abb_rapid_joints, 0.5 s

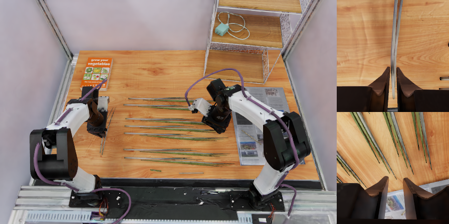R joints 25 99 69 -56 -8 -42, 278 -182 60, 4 16 -99, 92 -39 -3, 21. L joints 3 87 52 -44 2 5, 257 314 39, 19 -3 -98, -3 -100 2, 5. Camera -168 8 960, 50 2 -86, 2 -100 -2
T_ROB_R: MoveAbsJ [24.7,98.7,69.4,-56.1,-7.9,-41.7], vmax, fine, tool0;
T_ROB_R: g_MoveTo 21.0;
T_ROB_L: MoveAbsJ [3.0,87.3,51.8,-43.6,1.9,4.5], vmax, fine, tool0;
T_ROB_L: g_MoveTo 4.9;

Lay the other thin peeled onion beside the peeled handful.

T_ROB_R: MoveAbsJ [37.9,96.2,67.7,-53.9,-6.5,-31.2], vmax, fine, tool0;
T_ROB_R: g_MoveTo 21.1;
T_ROB_L: MoveAbsJ [3.4,89.7,50.8,-42.3,0.2,3.6], vmax, fine, tool0;
T_ROB_L: g_MoveTo 3.2;
